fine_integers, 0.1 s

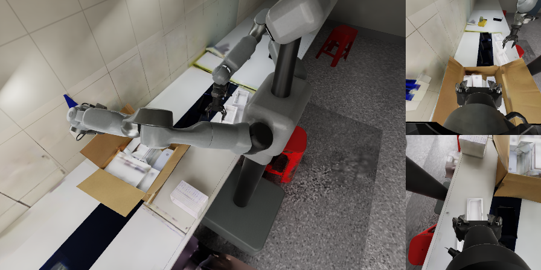R 323 -92 167, -6 20 -98, 96 26 -1, 89. L 585 331 343, 6 -58 -81, -99 -11 1, 82. Camera -89 692 1163, 33 -51 -79, -84 -54 0
32334,-9191,16662,-18008,-23551,-1846,8877,58493,33051,34251,19790,-17681,6285,8230

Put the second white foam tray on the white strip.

done
